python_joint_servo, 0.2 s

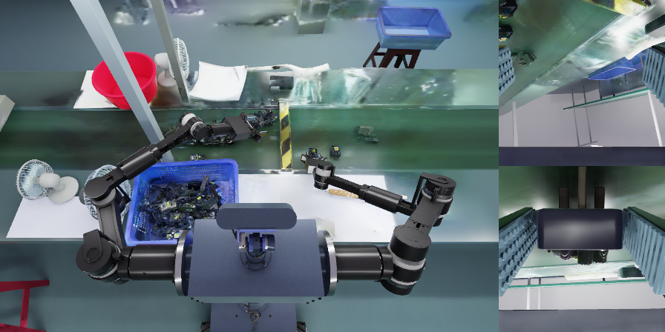R joints -32 48 -91 7 54 -88, 616 -309 22, 78 -10 -62, 16 99 4, 56. L joints 3 67 -71 88 -33 15, 630 -31 255, 52 -63 -58, 82 55 14, 82. Camera -140 7 1266, 49 1 -87, 0 -100 -1
right.servo_j([-0.565, 0.834, -1.584, 0.127, 0.950, -1.531])
right.gripper.move(0.056)
left.servo_j([0.056, 1.168, -1.233, 1.534, -0.579, 0.262])
left.gripper.move(0.082)

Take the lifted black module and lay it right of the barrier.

right.servo_j([-0.568, 0.836, -1.579, 0.125, 0.945, -1.530])
right.gripper.move(0.050)
left.gripper.move(0.084)
